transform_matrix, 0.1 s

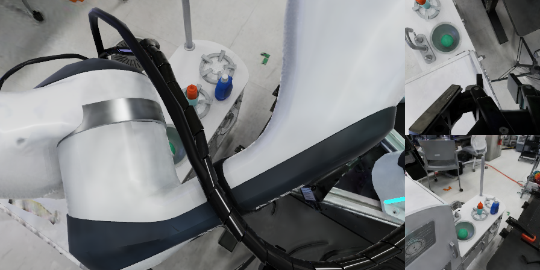R 460 363 521, -6 -24 -97, -93 36 -3, 37. Camera 283 408 1081, 20 -29 -94, -82 -57 0
matrix: -0.358 -0.932 -0.056 0.460 -0.901 0.361 -0.239 0.363 0.243 -0.035 -0.969 0.521; gripper: 0.037

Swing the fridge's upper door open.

matrix: -0.204 -0.978 -0.049 0.471 -0.925 0.209 -0.318 0.409 0.321 -0.020 -0.947 0.506; gripper: 0.036
